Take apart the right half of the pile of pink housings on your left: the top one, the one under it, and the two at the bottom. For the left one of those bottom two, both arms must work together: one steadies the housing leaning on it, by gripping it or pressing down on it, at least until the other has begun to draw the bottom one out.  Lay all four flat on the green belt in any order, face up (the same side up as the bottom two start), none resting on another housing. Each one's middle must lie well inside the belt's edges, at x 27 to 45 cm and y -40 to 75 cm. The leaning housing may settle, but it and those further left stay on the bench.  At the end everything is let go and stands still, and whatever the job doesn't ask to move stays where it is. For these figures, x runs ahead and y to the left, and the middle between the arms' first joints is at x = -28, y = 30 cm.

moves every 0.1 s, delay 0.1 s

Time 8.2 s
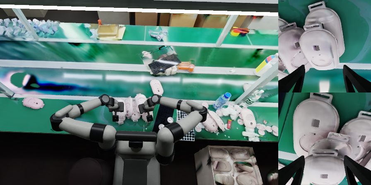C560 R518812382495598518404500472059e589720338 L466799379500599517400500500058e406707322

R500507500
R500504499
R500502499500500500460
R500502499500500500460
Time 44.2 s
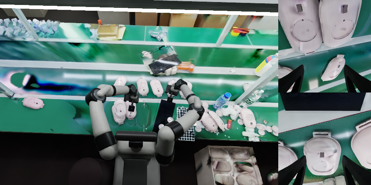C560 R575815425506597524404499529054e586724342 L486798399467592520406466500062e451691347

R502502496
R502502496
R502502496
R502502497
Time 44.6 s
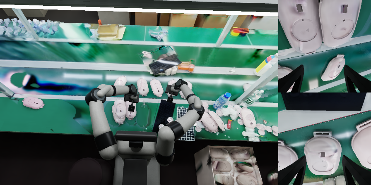C560 R575815425506597523404499529054e586724342 L486798399467592520406466500062e451691347

R502501498
hold
hold
hold
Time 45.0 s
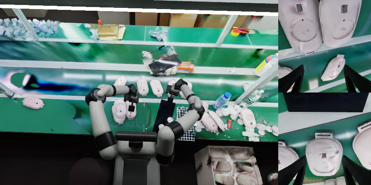C560 R576815424506597523404500529054e586724342 L486798399467592520406466500062e451691347

hold
hold
hold
hold
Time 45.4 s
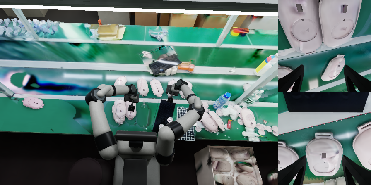C560 R576815424506597522404500529054e586724342 L486798399467592520406466500062e451691347

hold
hold
hold
hold
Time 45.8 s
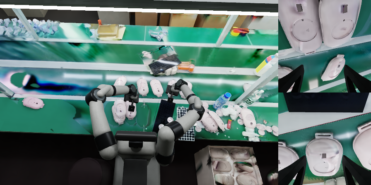C560 R576815424506597522404500529054e586724342 L486798399467592520406466500062e451691347

hold
hold
hold
hold
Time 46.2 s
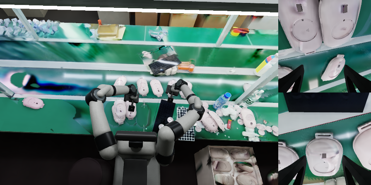C560 R576815424506597522404500529054e586724342 L486798399467592520406466500062e451691347

done
